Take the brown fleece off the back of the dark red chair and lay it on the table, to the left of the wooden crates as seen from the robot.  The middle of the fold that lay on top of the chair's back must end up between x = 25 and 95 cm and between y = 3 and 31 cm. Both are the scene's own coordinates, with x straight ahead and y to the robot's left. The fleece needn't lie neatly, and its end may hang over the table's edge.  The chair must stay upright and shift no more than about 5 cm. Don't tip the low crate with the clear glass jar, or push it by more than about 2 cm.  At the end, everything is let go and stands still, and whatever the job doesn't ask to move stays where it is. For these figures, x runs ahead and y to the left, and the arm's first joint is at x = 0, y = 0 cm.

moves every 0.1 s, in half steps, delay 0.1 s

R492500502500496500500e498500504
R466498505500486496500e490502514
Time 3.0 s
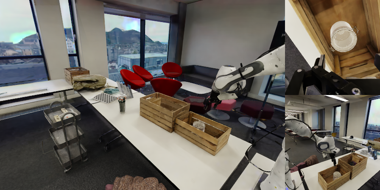C521 R627621487491598518405497469088e667510373

R424496508498472494500e475504529
R372494508496454490500e456508549
R322496501494436484500e434514564
R274500487493420480500e410522575
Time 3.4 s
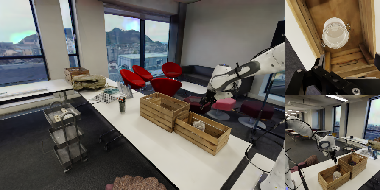C521 R616619488491598518410500456088e664511376

R237506468493406476500e388532579
R206514439493396472500e366542574
R289516454495424478500e392536553
R278520429499418476500e375546538
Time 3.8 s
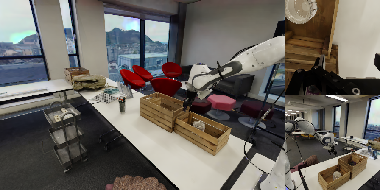C521 R576619480493599512438505421088e651514384

R265524395499406472500e361558520
R229528338501388470500e342572499
R292524370501416476500e374560496
R289534333503412474500e367572478
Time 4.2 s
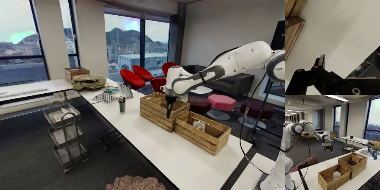C521 R539622460497600509481508402088e633521386

R300542300503404472500e365584458
R355530349503424478500e397568465
R348536303503418478500e394580445
R359544270505412476500e396588427
